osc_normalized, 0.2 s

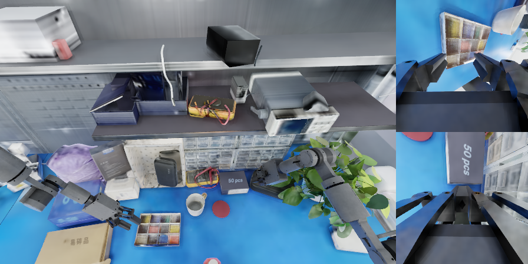R 607 -278 108, 33 25 -91, 94 4 35, 0. L 408 280 94, -13 -62 -77, 11 -79 61, 50. Base. Camera 104 4 926, 72 0 -70, -1 -100 -1

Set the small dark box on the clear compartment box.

[0.000, 0.000, 0.000, 0.000, 0.000, 0.000, 1.00, 0.038, -0.035, 0.014, -0.012, -0.033, -0.027, -0.34, 0.000, 0.000, 0.000]
